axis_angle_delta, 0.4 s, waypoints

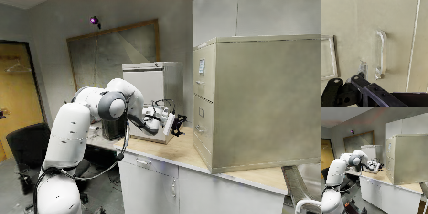R 751 -157 232, 57 -72 -39, -24 30 -92, 88. Camera -173 -551 640, 81 54 -24, 54 -84 -5

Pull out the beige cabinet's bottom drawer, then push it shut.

position: 1.9 -1.6 0.1; rotation: -0.79 -0.61 -0.05 3.1
